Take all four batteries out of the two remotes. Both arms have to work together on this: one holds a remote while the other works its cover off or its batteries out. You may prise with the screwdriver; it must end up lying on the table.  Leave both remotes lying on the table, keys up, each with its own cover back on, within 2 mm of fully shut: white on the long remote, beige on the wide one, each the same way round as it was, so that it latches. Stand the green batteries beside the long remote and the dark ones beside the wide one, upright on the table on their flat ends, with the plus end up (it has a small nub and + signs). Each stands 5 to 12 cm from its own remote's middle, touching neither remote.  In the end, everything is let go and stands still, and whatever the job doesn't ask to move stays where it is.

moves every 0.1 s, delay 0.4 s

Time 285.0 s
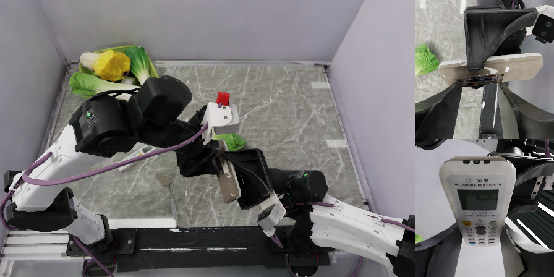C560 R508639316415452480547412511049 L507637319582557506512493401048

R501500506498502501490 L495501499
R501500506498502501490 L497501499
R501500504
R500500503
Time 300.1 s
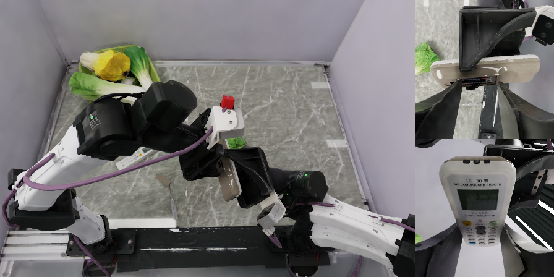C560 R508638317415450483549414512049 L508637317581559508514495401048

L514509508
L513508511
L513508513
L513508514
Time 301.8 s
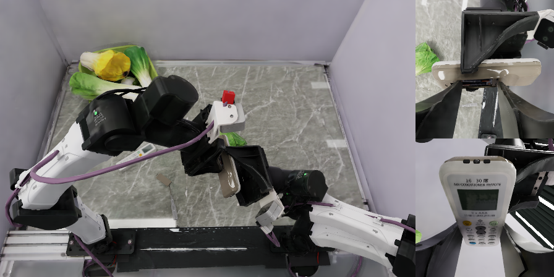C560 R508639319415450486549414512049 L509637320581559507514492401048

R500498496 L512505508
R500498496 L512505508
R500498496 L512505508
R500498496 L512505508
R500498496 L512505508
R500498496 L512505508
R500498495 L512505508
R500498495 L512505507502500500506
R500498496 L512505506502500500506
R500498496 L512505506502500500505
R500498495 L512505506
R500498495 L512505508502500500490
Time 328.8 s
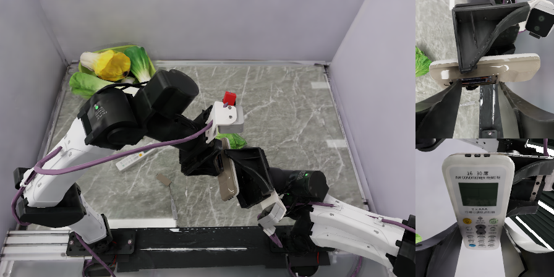C560 R508639317415450483548413512049 L508638318580560496504488401048

R500498498 L515502510
R500498499 L515502511
R500498498 L515502512
R500498497 L515501513
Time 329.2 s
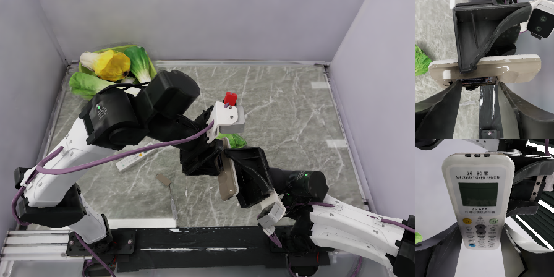C560 R508639318415450483548413512049 L508638318580560497505488401048

R501497496 L515501511502501498500
R500498495 L514501509502501498500
R499499494502498500490 L514502508503501498500
R499499494502498500490 L514502508503501498500
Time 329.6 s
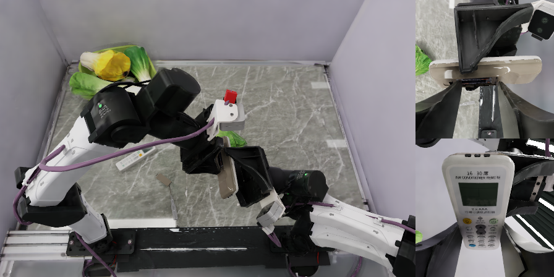C560 R508639319415450485548413512049 L509638319580560497506487401048

R500498495 L514502508503501498500
R499499495 L514502508503501498500
R499499495 L514501508503501498500
R499499496 L514501508503501498500
R499499496 L514501508503501498500
R499499496 L514502508503501498500
R500499496 L514502508503501498500
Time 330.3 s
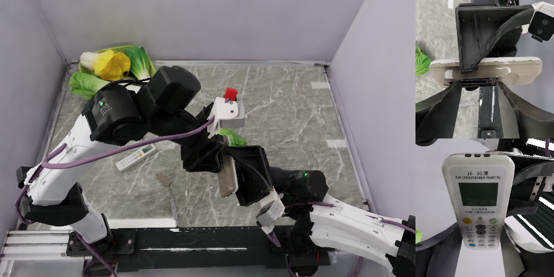C560 R508639319415450486549414512049 L509638320580560496506486401048

R499499496 L514502508503501498500
R499499496 L514502508503501498500
R499499496 L514502508503501498500
R500499496 L512501505503501498500
R500499496 L510499502503501498500
R499499496 L508499500503501498500
R499499496 L506498497503501498500
R499499496 L504496497503501498500
R500499496 L502494497503500498500
R500499497 L500493496503500498500
L498491496503500498500
L497489497503500498500
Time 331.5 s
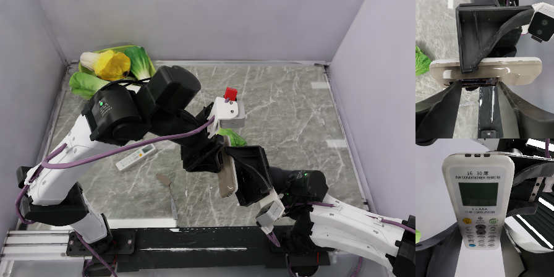C560 R508639319415450486549414511049 L509638319580560496505486401048

R500499502 L497488498503499497500
R500500504 L497490499503499498500
R501499505 L497494499503499499500
R501499505 L497494500503499499500
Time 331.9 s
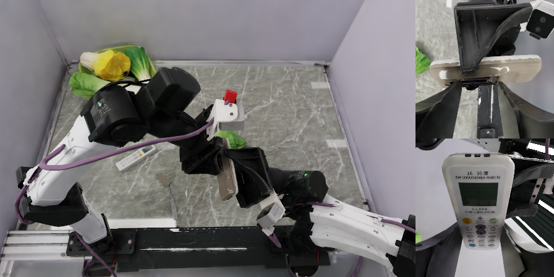C560 R508639317415450482548413511049 L508638318580560495504486401048

R501500505 L497495500503499499500
R500501506 L497495500503499499500
R500501505 L497495499503499499500
R500500505 L497495499
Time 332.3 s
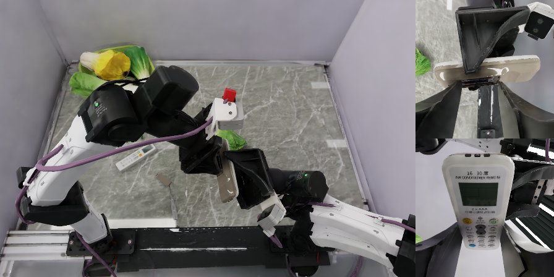C560 R508639316415451481548413511049 L508636318580559495504486401048

R500500505 L497496499
R500501505 L497496499
R500500505 L497498498
R501500504 L498497498
R500500503 L498498497
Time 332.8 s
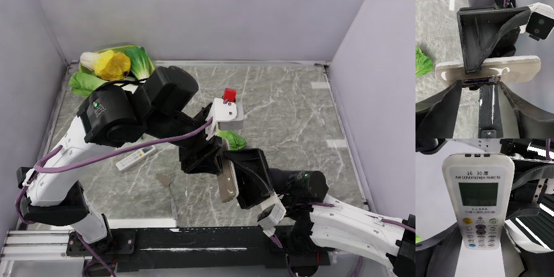C560 R508639316415451481548413511049 L508636318581559497505488401048

R500500502 L498498497
R499501502 L498498498
L498498498
L498498498
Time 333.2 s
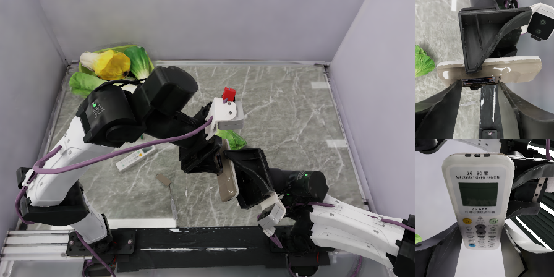C560 R508638317415450482548413512049 L508636319581559498506489401048

L498499498
L498499498
L498499499
hold
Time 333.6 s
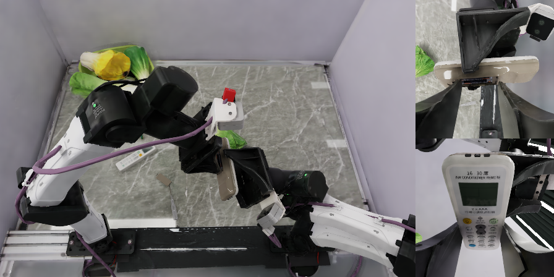C560 R508639317415450483548413512049 L508636318581559498505489401048

L501503500
L501503500
L501503500
L501504500
L500505500
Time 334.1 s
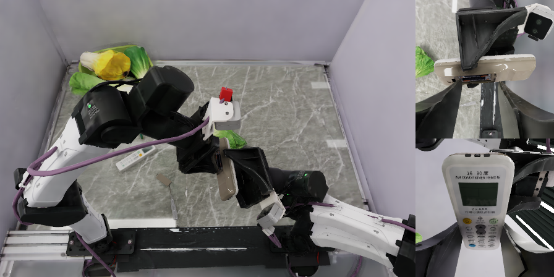C560 R508639317415450483548413512049 L507635318581558498505490401048

L500507500
L500507500
L502504501
L504500502
L505498502
L505498502
L504498502
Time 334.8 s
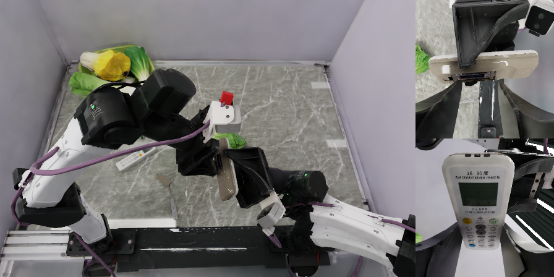C560 R508638317415450483548413512049 L507637317580560497505488401048

L504499502
L504499502
L503499502
L502498501
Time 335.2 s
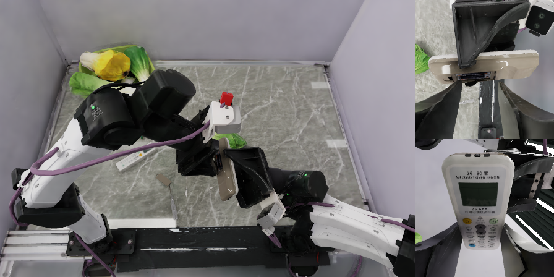C560 R508638317415450483548413512049 L507637318580560497505488401048

L501498501
hold
hold
hold
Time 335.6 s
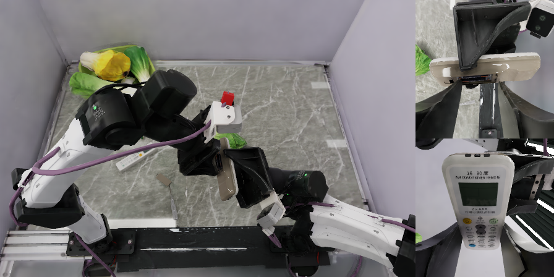C560 R508638317415450483548413512049 L508637318580559497505489401048

hold
L501501500
L503501500
L505503500
L508504501
L510505501
L512506501
L514507502
L517508502
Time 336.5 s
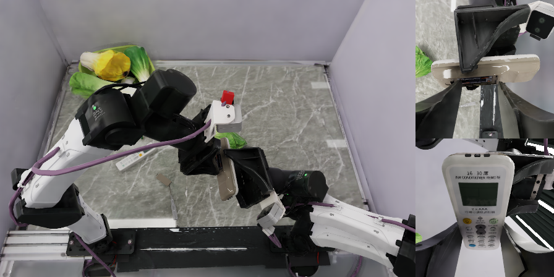C560 R508638317415450483548413512049 L508637318581558497505489401048

L516508504
L516508507
L516508509
L516508512
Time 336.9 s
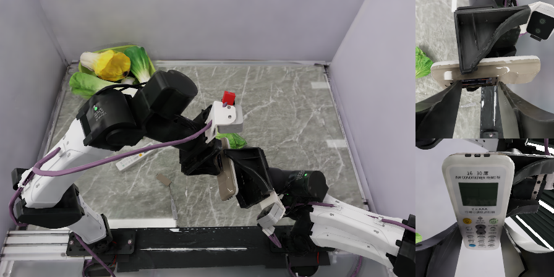C560 R508638317415450483548413512049 L508637318581558498505490401048

L516508513
L516509514
L516509514
L516508512
R500500498 L516508512
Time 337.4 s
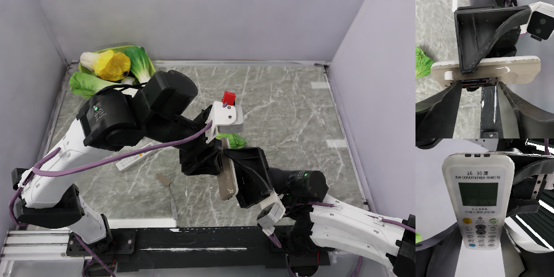C560 R508638318415450483548413512049 L508637318581558498505490401048

R500500498 L515508511
R500500498 L515508511
R501500498 L515508511
R501500497 L515508510
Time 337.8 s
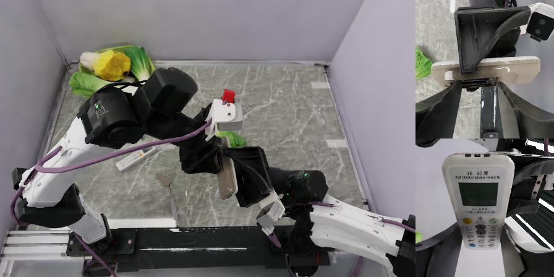C560 R508639318415450485549413512049 L509637319581558497504489401048

R500500495 L513508508
R499501494501497499490 L512509506
R498502494501497499490 L512509505
R498502494501497499490 L512509505
R498502494501497499490 L512509505
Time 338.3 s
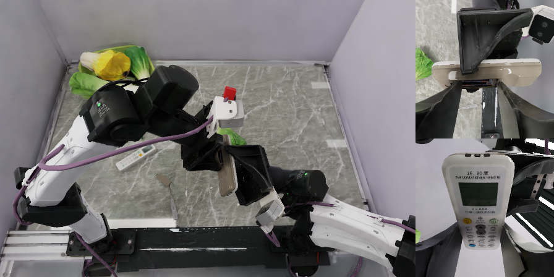C560 R508638320415449487549414512049 L509637320582558498505489401048

R498502494502496499490 L512509505
R498501493502496499490 L512509505
R499501493502497499490 L512509505
R500499492502497500490 L512509505
R500500493502497500490 L512509505
R498502494501497499490 L512509505
R498502493501496499490 L512508505500500501494
R499501493502497499490 L512508505500500501494
R499501493502497499490 L512508506500499501495
R499501493501497499490 L511508506501498501500
R498502494501497499490 L511508506
R498502494501497499490 L511508506
R498502494501497499490 L511508507
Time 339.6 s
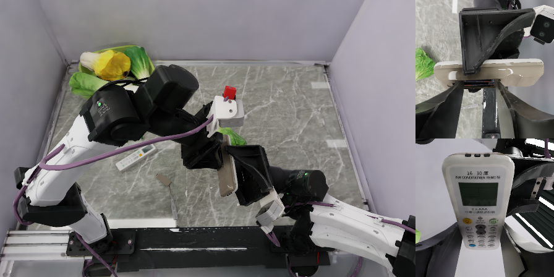C560 R508638319415450487549414512049 L509637321582558498505489401042

R499501495501497499490 L511508507
R499501495501497499490 L511508507
R498501495 L511508507
R499501495 L511508507
R499501495 L511508507
R499500495 L511508507
R499501495 L511508507
R499501495 L511508507
R499501495 L511508507
R499501495 L511508507
R499501495 L511508507501496501500
R499500495 L511508507502495502500
R499500495 L511508507502494502500
R499500495 L511508507503494502500
R500500495 L511507507502495501500
R500500495 L511507507501495501500
R500500495 L511507507501496501500
R500499495 L511507507501496501500
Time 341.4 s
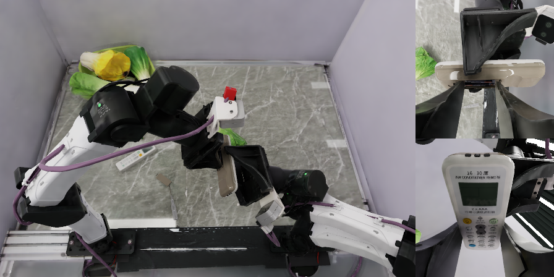C560 R508639319415450486549414512049 L509637321581559500507491401042

R500500496 L511507507501496500500
R500500496 L511507507501496500500
R499500496 L511507507501497500500
R500499495 L511506507501497501500
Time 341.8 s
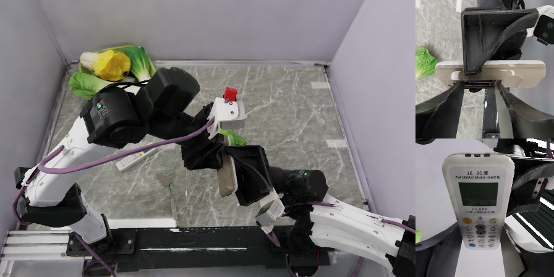C560 R508639319415450486549413512049 L509637321581559501508492401042

R500499496 L511506507501497501500
R501499495 L511506507501497501500
R500499496 L511506507501497501500
R500499496 L511506507501497501500
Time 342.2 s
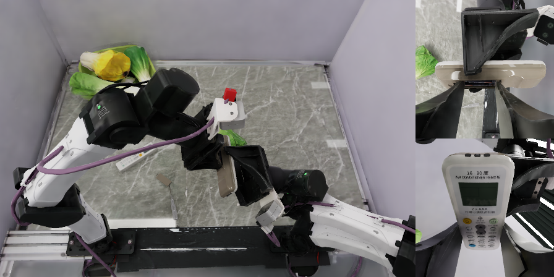C560 R508639319414450486549413512049 L509637321581559502508492401042

R500499496 L511506507501497501500
R500499496 L511506508501496501494
R501498495 L511506509501496501494
R500499495 L511506510501496501495
R501499495 L511507511501496501500
R500499496 L511507512501496501500
R500499496 L511507512501496501500
R500499496 L512507511501496501500
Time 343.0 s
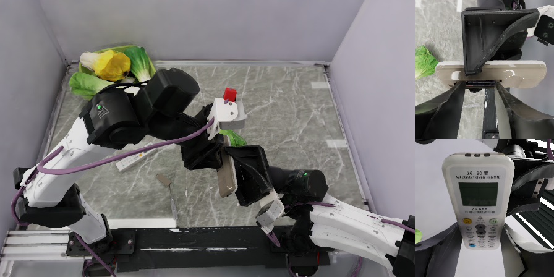C560 R508639319414450486548413512049 L509638321581559502508492401039

R500499496 L512507511501496501500
R501498495 L511507511501496501500
R500499496 L512507511501496501500
R501498495 L512507511501496501500
R500499496 L511507511501496501500
R500499496 L511507511501496501500
R500500496 L512507511501496501500
R500499496 L512507511501496501500
R501499496 L512507511501496501500
R500499496 L511507511501496501500
R500499496 L511507511501496501500
R500499495 L512507511501496501500
R501498495 L510506511500498500500
R501498495 L508504511499500500500
R500499496 L507504510498502500500
R500499496 L505503510497504500500
R500499496 L504502509497505500500
R501498495 L503502508498505500500
R500499496 L503501507498505499500
R500499496 L502501506498506499500
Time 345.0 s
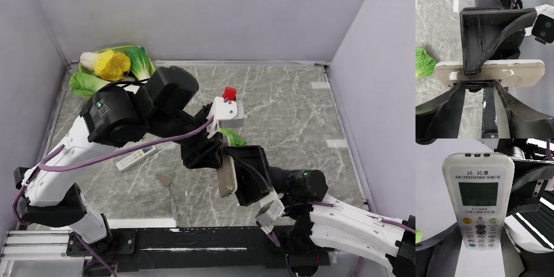C560 R508639319414450486548413512049 L509637321581558497505489401038

R500499496 L502501506498506499500
R501498496 L502501504498506499500
R501499497 L502502501498507500500
L502502501498507500500
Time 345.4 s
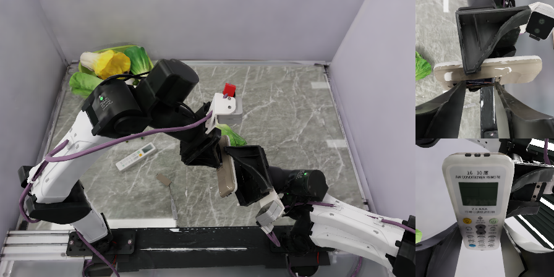C560 R508639319414450486548413512049 L509637321581558491500484401037

L502502502499505500500
R499501501 L502503503500503500500
R499502501 L502504504
R499502502 L503504505
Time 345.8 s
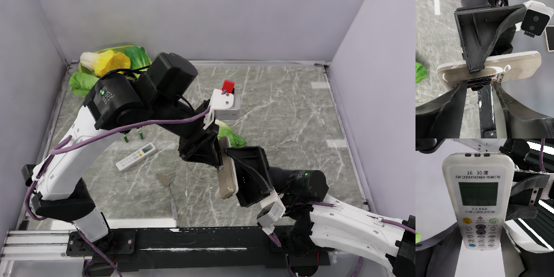C560 R508638318415450484549413511049 L508637321581556483493481402035

R499501502 L503504505
R499502503 L503504505
R499501502 L503504505
R499501502 L503504505
